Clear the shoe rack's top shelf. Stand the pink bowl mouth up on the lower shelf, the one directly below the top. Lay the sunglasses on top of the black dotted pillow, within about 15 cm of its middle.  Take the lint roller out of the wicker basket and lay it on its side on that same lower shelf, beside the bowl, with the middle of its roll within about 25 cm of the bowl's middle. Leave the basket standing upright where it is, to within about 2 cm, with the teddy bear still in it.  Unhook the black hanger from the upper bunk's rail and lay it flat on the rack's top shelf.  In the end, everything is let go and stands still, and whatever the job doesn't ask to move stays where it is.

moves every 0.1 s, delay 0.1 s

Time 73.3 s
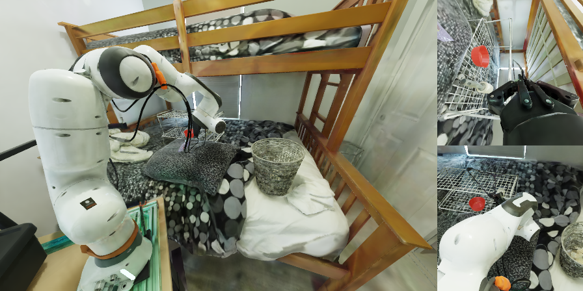C529 R459571488455506589500400507006e434501346

R486504516507497500494
R486500515507497500494
R487500515506497501494
R488500515506497501494
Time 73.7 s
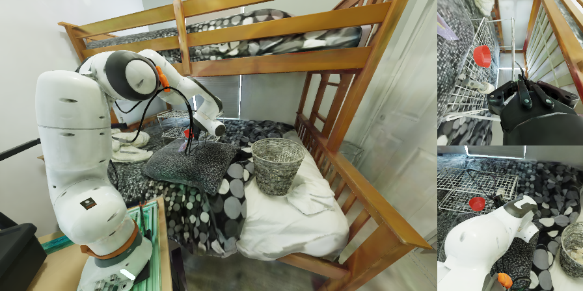C529 R459573489454505589500400506006e435502347

R488501515506497501494
R488503515505497500494
R489505515505497500494
R489503515505497500494
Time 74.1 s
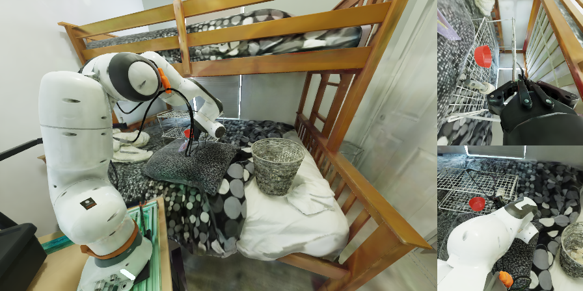C529 R458575489454505589500400505006e435503348

R489500515505497500494
R489499515505497501494
R489498515505497501494
R489498515505497501494
